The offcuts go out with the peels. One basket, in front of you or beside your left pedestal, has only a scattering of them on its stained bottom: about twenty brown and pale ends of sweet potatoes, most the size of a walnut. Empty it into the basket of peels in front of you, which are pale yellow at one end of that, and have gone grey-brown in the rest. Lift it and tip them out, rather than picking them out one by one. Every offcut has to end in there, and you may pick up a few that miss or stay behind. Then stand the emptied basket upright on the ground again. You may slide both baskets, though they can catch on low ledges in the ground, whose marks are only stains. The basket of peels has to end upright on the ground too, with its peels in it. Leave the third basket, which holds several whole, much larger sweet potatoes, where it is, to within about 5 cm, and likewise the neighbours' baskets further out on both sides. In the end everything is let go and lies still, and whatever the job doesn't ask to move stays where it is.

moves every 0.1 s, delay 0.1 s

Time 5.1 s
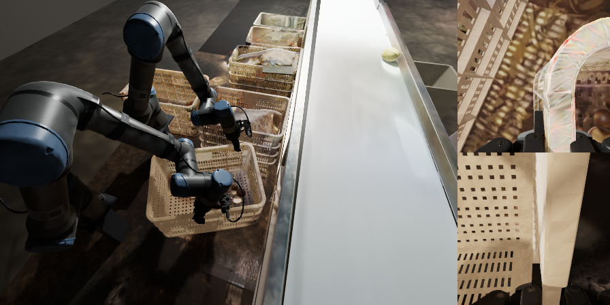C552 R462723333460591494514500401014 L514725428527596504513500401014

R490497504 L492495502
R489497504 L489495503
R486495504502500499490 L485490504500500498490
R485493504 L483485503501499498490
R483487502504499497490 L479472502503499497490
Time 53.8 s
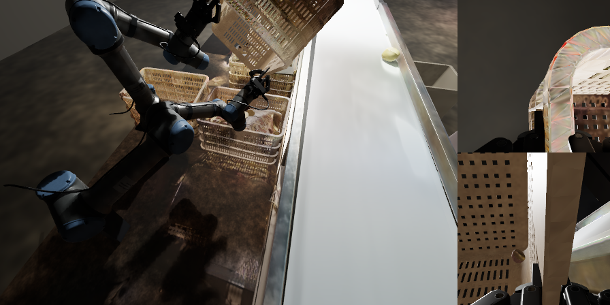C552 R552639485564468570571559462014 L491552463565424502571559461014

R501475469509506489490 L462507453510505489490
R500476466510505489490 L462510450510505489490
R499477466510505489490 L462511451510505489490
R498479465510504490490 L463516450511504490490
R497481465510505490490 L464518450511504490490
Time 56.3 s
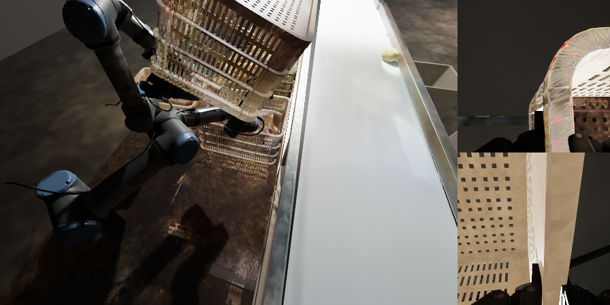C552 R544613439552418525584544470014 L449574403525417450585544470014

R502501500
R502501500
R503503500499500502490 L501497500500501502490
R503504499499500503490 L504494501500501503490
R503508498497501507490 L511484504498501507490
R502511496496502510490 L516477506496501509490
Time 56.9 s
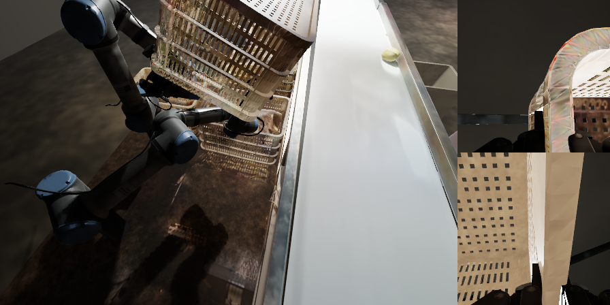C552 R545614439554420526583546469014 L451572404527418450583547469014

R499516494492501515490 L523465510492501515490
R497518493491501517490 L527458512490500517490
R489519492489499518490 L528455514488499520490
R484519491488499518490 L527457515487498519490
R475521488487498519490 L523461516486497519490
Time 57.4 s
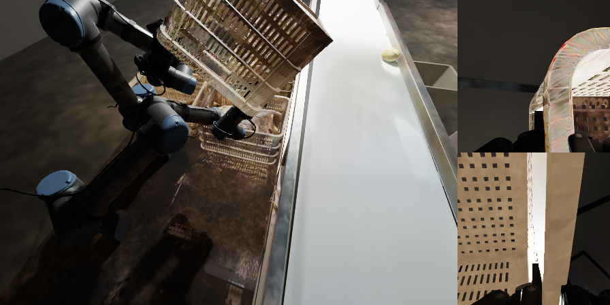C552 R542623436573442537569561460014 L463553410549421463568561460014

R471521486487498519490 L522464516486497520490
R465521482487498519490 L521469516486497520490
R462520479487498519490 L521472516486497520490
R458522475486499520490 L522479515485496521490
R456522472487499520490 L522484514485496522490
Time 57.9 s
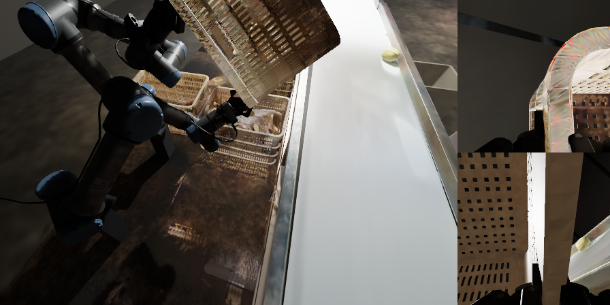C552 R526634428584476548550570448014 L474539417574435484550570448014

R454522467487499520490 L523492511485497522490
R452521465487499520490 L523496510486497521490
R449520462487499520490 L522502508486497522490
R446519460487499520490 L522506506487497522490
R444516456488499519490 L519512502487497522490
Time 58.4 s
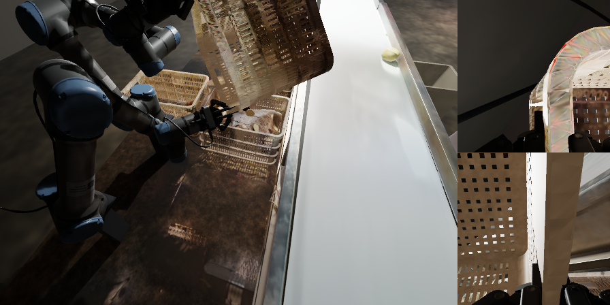C552 R503644412585514550528570434014 L485538422593463501528570434014

R442515454488498519490 L517516500487496522490
R439512448488498518490 L509522495487495522490
R438511444488498518490 L504526492487495522490
R437509438488498516490 L493530486487495520490
R438508437488497514490 L487533484487494518490
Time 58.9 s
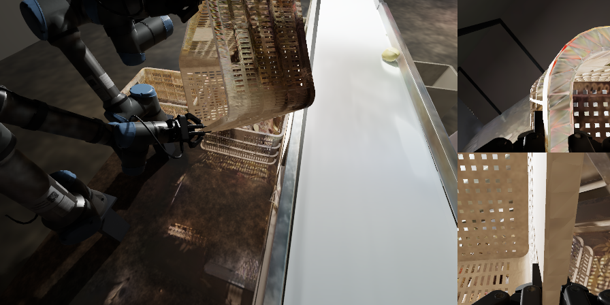C552 R476650388574548547510561421014 L489548420599498513511561422014

R439508434488496512490 L479538480487493516490
R441509435488496511490 L476541479488493515490
R447512436488496509490 L475547479488494515490
R452513439489496508490 L475551481488494514490
R458519442488495508490 L478562485487493515490
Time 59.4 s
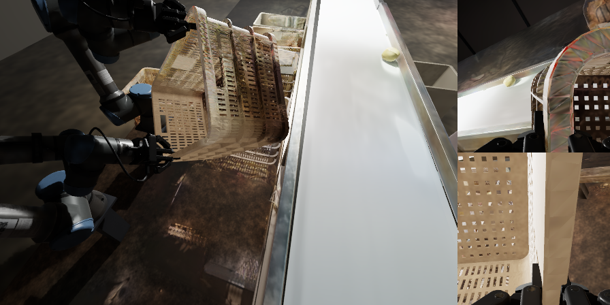C552 R450656359561568540506546411014 L478566412595525521507546411014

R460523443488494509490 L479571487487493515490
R467532445486493511490 L486589492485492517490
R472537447485493512490 L490601495484492519490
R484542457485493514490 L500610502485492521490
R492543466487492515490 L506612505486493522490
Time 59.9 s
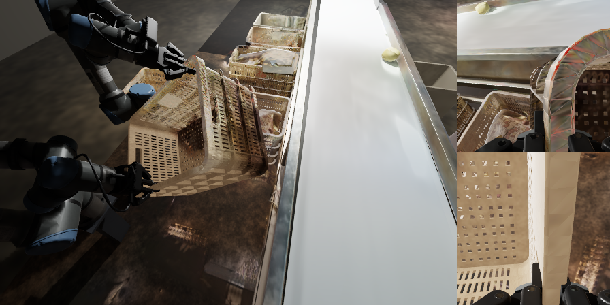C552 R434671334543586527509526404014 L472604409581554523510526404014

R504544478489492517490 L516612510488493522490
R508544485490493518490 L520611513489493523490
R516544494491494519490 L525611516491494523490
R519543498492494519490 L526610517491494524490
R524544503492494520490 L528612519491495524490
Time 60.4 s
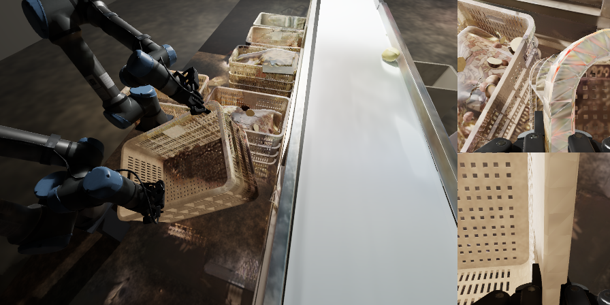C552 R438693327513598515513513402014 L483653415556581519515513402014

R526544505492495520490 L527613519491496524490
R526544508492496519490 L526610518492498522490
R526543509493497517490 L524605515492498521490
R523537510494498514490 L520592512492499517490
R521533509494499512490 L517581509493500515490
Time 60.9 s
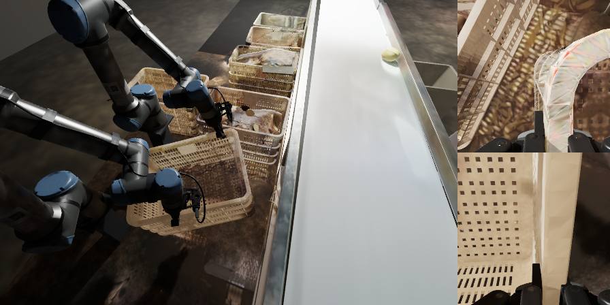C552 R448713329483598502516505401014 L496700424526596510517505402014

R516525508495500508490 L512562505494501510490
R514521507496501506490 L509552503495501509490
R509513505498501503490 L504534500496501505490
R507509505498500503490 L502525499497501505490
R503503503 L498512498498501503490
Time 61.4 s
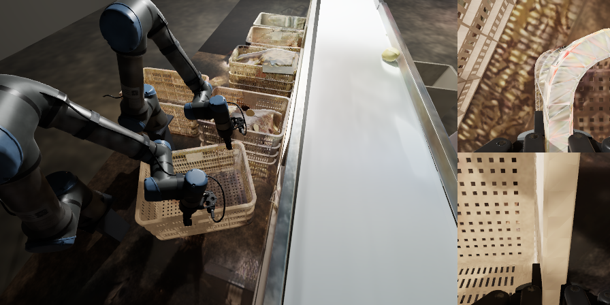C552 R453721331473596496515500401014 L502720426516599503516501401014

R503501503 L496507498
R501500502 L495503498
R502500502 L495503498
R502500502 L495503498
R502500502 L495503498
R502500502 L495503498
R502500502 L495503498
R502500502501500499540 L495503498500500501540
R502500502501500499540 L495504498500500501540
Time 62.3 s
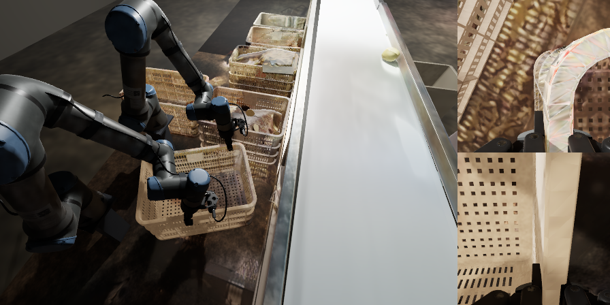C552 R453722331472596495516499401014 L502721426515599503516500401014

R502501502501500499540 L495504498500500501540
R499502500500500500540 L495504500500500501540
R499496500500500500532 L496497500500500501535
R499489500500500500519 L498490500500500501523
R500474500500500500506 L499474500500500500511
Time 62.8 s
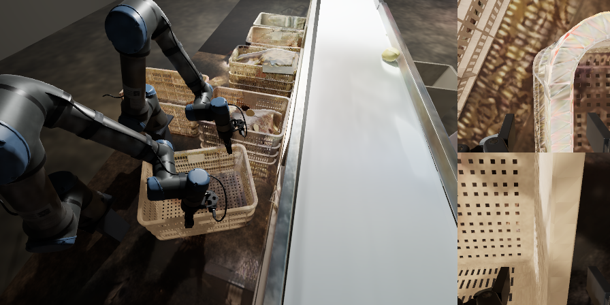C552 R453720331473596495516500401070 L501721426514599502516500401070

R501465501 L501463501
R501449501 L499445503
R500441501 L498435506
R499432502 L493421511
R499432503 L489417517
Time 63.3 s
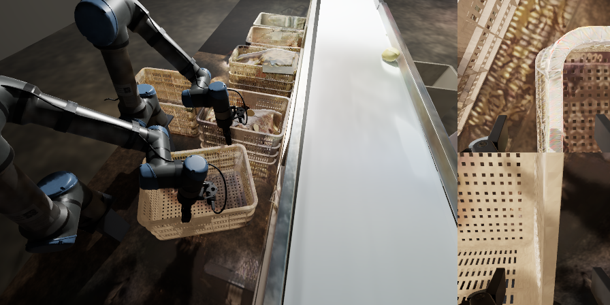C552 R453698332472596495516500401071 L499697427514599502516500401070

R498437505500500499500 L483415525500492499500
R498444505501500498500 L479417531500485498500
R497457507501501497500 L473422540501477498500
R497464507501501496500 L469426545501475498500
R496472508500500495500 L466430549501471498500
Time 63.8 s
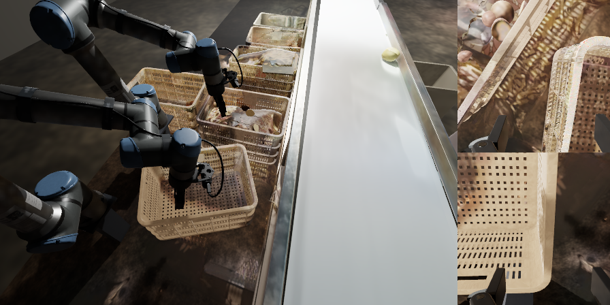C552 R452674334475597496515500401071 L489660443514599506539500408070

R496474508501500495500 L465432549501470497500
R496476508501500495500 L465432550502469497500
R496477508501500496500 L465433550502470497500
R496476508500500496500 L464432551502472497500
R496476508500500496500 L463432551501474498500
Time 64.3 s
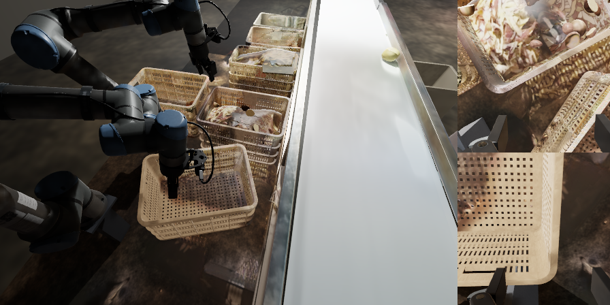C552 R450663338482598497516500401071 L473630465513598515576500435070

R496476507500501497500 L463432551501477498500
R495476508501500497500 L464432551501479498500
R496476507 L465434549501483498500
R496477508501500497500 L465435548501485499500
R497480506 L470445541500489499500
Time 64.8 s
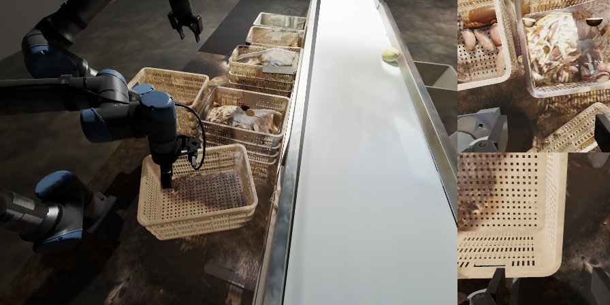C552 R448653341486599498515500401071 L456599488510598520593498462070

R497484506 L475454535500492499500
R498489504 L484471523500496499500
R499493503 L489480515
R499496501 L495492506
L498496503
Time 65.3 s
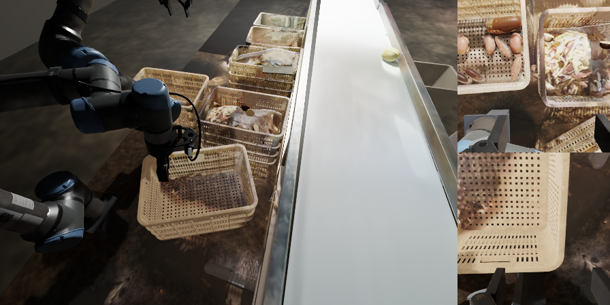C552 R447648343487599498515500401071 L449586498510597521595497469070

hold
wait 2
L501505502500499501500
L502511504
L505526510498499501500
L507537515497500501500
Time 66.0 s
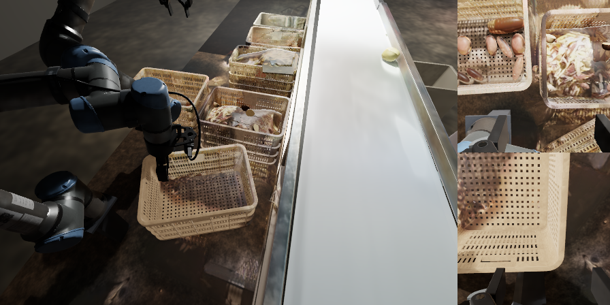C552 R447648343488599498515500401071 L449589500508598520595498470070

L510554521495500502500
L511564524494500502500
L512573527492499503500
L511574528491499503500
L512575528491499504500
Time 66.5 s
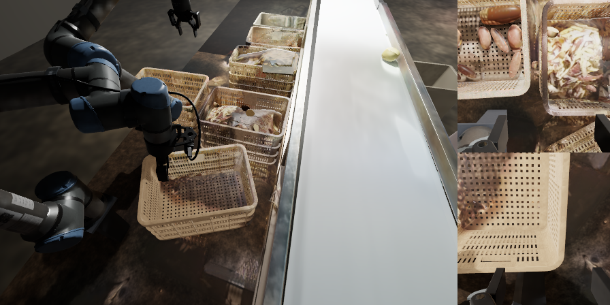C552 R447648343488599498515500401071 L454618511505599510596499471070

L511575529490499503500
L512575529490500503500
L511574529490500503500
L511574528491500504500
L510575528491499504500
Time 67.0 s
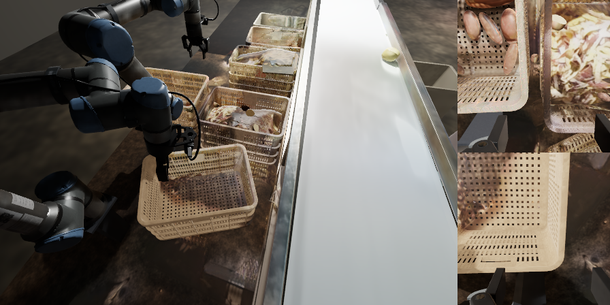C552 R447648343488599498515500401071 L460652524499600495596499472070

L510570526492499503500
L509566525493499502500
L508553520495500502500
L506544517496500502500
L504528510
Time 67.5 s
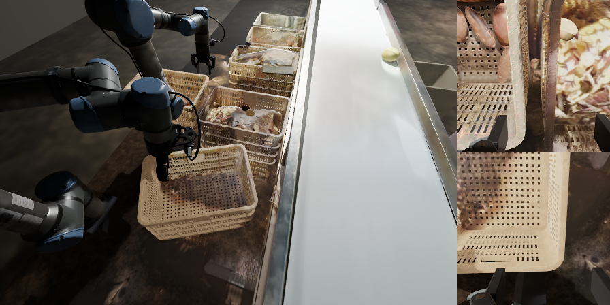C552 R447648343488599498515500401071 L464679535496599485596500472070

L502520507
L501509503
L500504501
hold
hold
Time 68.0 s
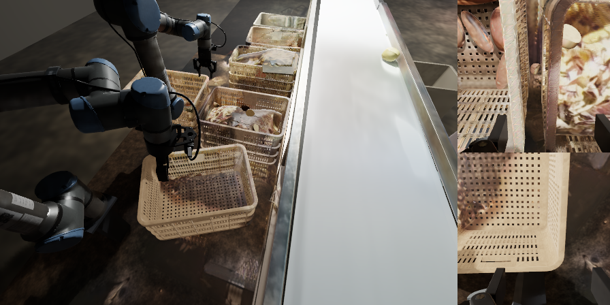C552 R447648343488599498515500401071 L465684537495599484596500472070

R502502499500500499491 L504500502
R503505499500500499491 L509500504
R506511497500500500492 L522500511499500499500
R508515495 L532500516498500499500
R512522492500500500500 L548502523497500499500
R514526492 L556503525496501499500
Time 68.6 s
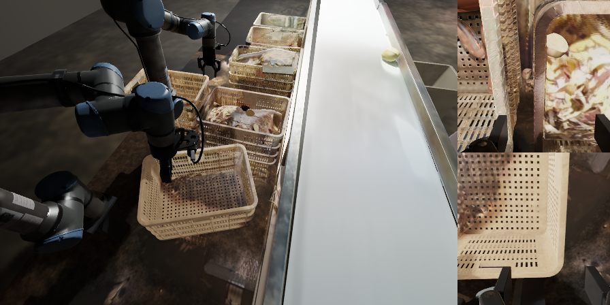C552 R450652342489599499515501401062 L475684542496598482596499472070

R516530490500500498500 L564507526495501498500
R517531490 L565509524493501497500
R518533489500500497500 L566516521492501497500
R518533490 L565520519491501497500
R518533489500499497500 L561530514490501496500
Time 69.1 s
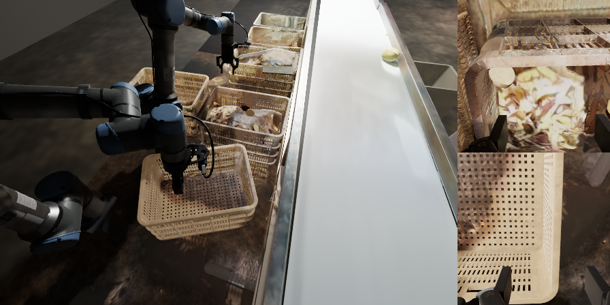C552 R458666338493600499515500401062 L505690553499596472595492471070

R519533489500499497500 L558537511489501496500
R518533489500499496500 L549549505489502496500
R516533490500500497500 L543556502490502496500
R513532492 L532563497492501497500
R511532493500500498500 L527565495493501497500
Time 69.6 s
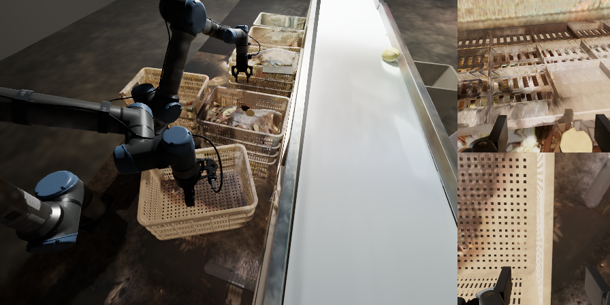C552 R467680334498600500516500401062 L527711555505590457594482471070

R508532494 L521568493495501498500
R506532494 L520569492496501498500
R504531496500500500500 L516566491
R502530497 L515562491
R500527498 L512554492
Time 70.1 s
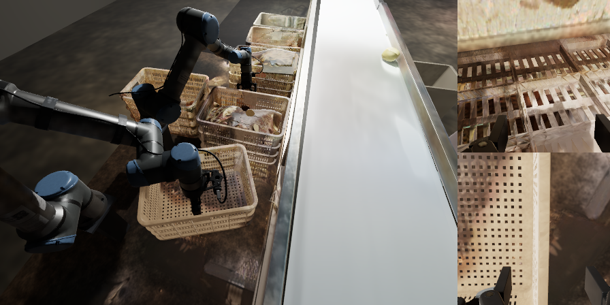C552 R470693333500600500516500401062 L535742551506588452593478472070

R500525498 L511548493
R500520498 L508537495
R499517498 L507531496
R499511498 L505520497
R498508498 L504514498
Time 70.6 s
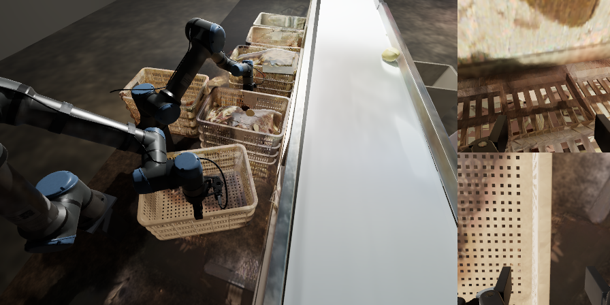C552 R470701332500600500516500401062 L538758549506588452593478472070

R499504498 L502505499
R498503499 L501502500
R499502499
R499502499
R499502499
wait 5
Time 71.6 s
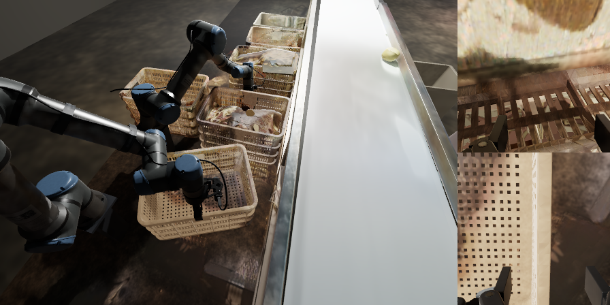C552 R470702332499600500516500401062 L539760549506588452593478472070

R501507500
R502514500
R503527500
R502534499
R501540499500499500487
R500539499500499500487
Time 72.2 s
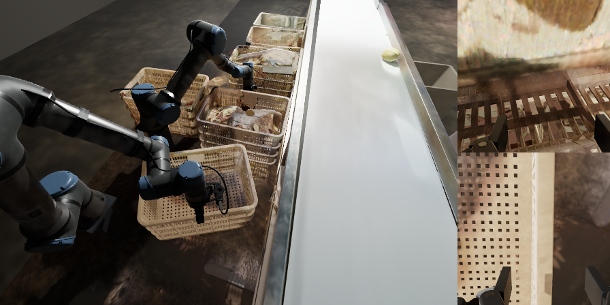C552 R471714332499600500517500401061 L539760549506588452593478472070

R500533500500499500474
R500527500500500500486
R500517500500500500477
R500512500500500500489
R500504500500500500481
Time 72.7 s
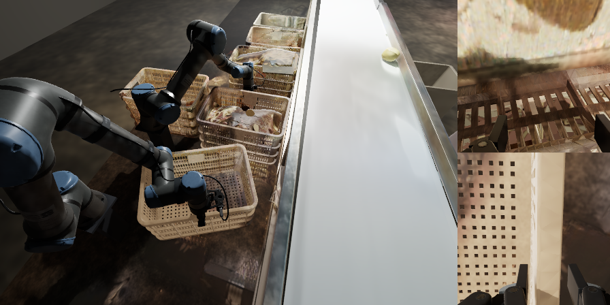C552 R471725332500600500517500402025 L539760549506588452593478472070

R500501500500500500490
R500498500500500500477
R500497500500500500485
R500497500500500500486
R501498500500500499487
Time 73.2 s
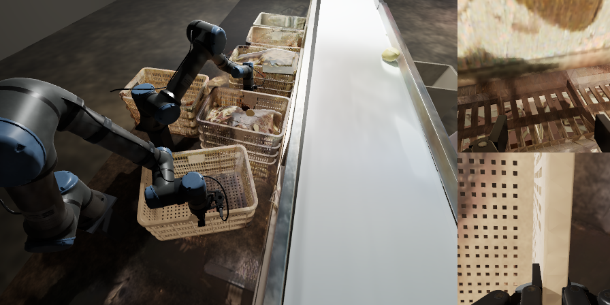C552 R470726332499600500517500402014 L539760549506588452593478472070

R501498500500500499487
R501498500500500499487
R501498500
hold
hold
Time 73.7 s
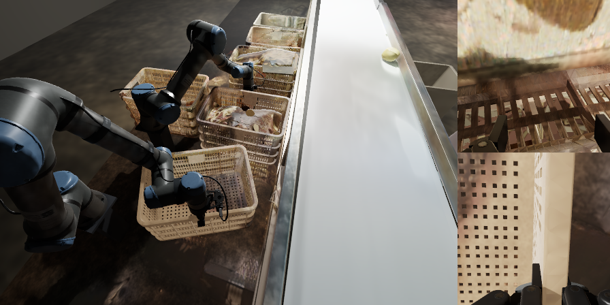C552 R470725332500600500517500402014 L539760549506588452593478472070

hold
R500495499
R500492497500501500490
R497493491
R495497487500503500490
R492500481500503500490
R491500478500504500490
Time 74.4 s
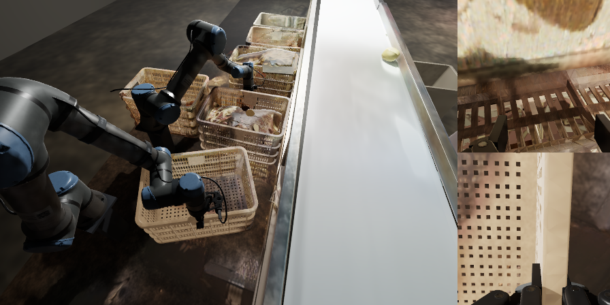C552 R469723328500600500514500401014 L539760549506588452593478472070

R490500473500504500490
R489500471501504500490
R488501467501505500490
R487501466501505500490
R486500464500505500490
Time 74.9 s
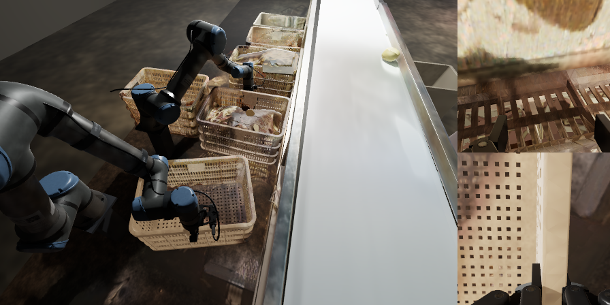C552 R465723314500600500507500400014 L539760549506588452593478472070

R486500462500505501490
R485500460500505501490
R485501460500505501490
R484501460500504500490
R485501460500504500490
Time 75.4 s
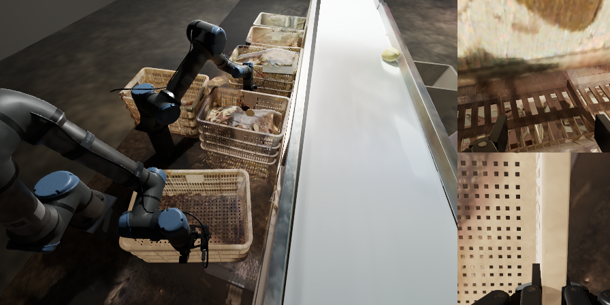C552 R458723296500600500500500400014 L539760549506588452593478472070

R485501460500504500490
R485501461500504500490
R485502462501504500490
R486503463501503500490
R488504467501503500490
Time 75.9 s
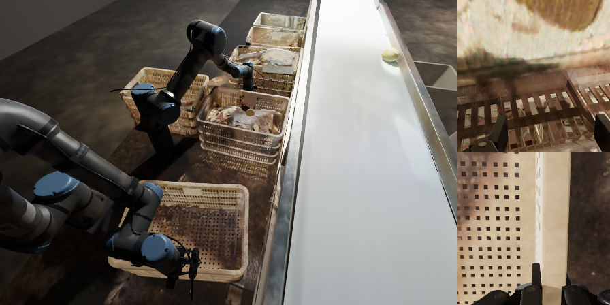C552 R452723278500600500494500400014 L539760549506588452593478472070

R488505469500503501490
R489505473
R490505474
R491504479500501500490
R493504482
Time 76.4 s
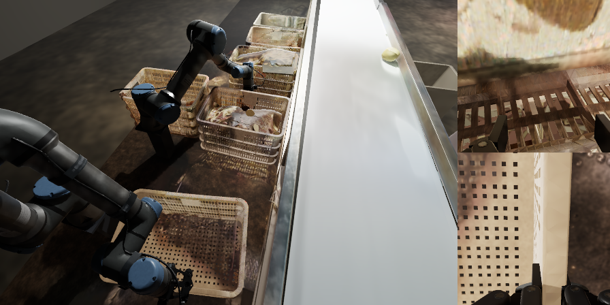C552 R447725266500600500491500400014 L539760549506588452593478472070

R495503488
R497502491500501500490
R498502496500501500540
R499502498500501500540
R499502500501500501540
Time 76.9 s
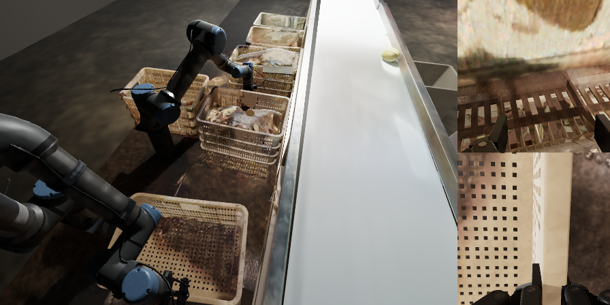C552 R446725262501600499489499401026 L539760549506588452593478472070

R498503501501500501536
R498496501501500501523
R498490501500500500510
R499473501
R500462501
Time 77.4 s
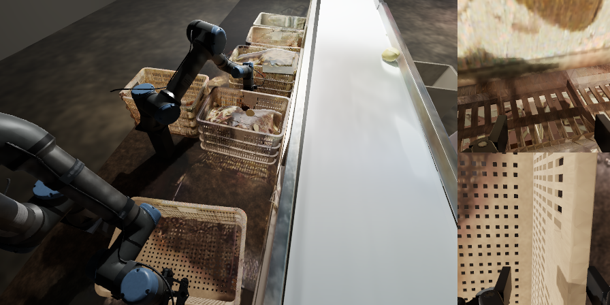C552 R446722262500600500489500401062 L539760549506588452593478472070

R500446501
R500438501
R500429500
R500426500
R500432500
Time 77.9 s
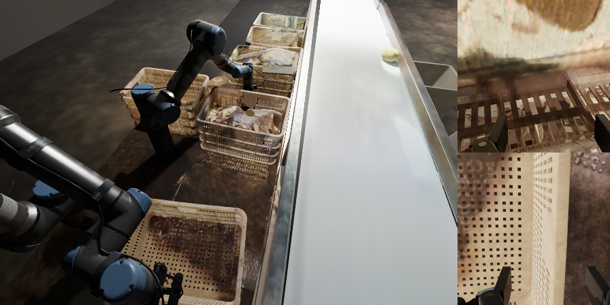C552 R446693262500600500489500401062 L539760549506588452593478472070

R500439501
R499456501
R500465501
R500483501
R500493501
